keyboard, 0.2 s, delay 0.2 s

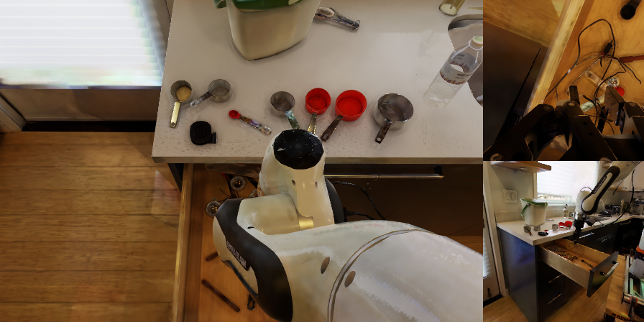R 68 727 234, -2 100 5, -94 0 -35, 33. Camera 691, 0 89 46, 100 0 0

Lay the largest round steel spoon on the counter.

> a17 f13 w5 i1 q9
